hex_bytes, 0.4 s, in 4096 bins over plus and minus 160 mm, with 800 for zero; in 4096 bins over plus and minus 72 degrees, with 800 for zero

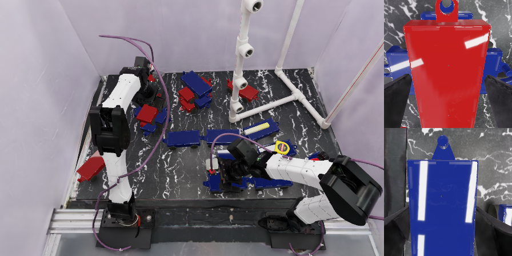R 78 898 315, -65 76 -4, -6 -1 100, 71. L -221 827 641, 13 94 31, 93 -1 -36, 92. Camera 939, -4 84 53, 100 5 0

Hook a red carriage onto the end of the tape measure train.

8067F97FB8008008000077FA80B8137F67FC7FE000
